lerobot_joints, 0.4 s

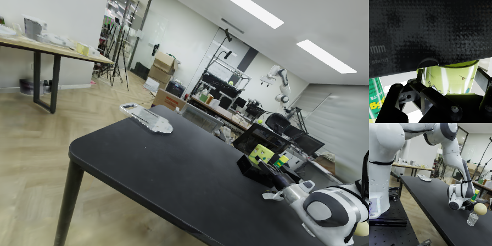R joints 15 58 -24 -109 156 92 -155, 751 35 119, 87 48 5, -48 87 0, 83. Camera 120 479 306, 93 2 -36, 20 -85 48
{"j1.pos": 15.3, "j2.pos": 57.7, "j3.pos": -23.7, "j4.pos": -108.8, "j5.pos": 156.4, "j6.pos": 92.2, "j7.pos": -154.5, "grip.pos": 98}

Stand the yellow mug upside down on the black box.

{"j1.pos": 15.2, "j2.pos": 57.6, "j3.pos": -23.7, "j4.pos": -108.9, "j5.pos": 155.8, "j6.pos": 92.2, "j7.pos": -154.6, "grip.pos": 55}
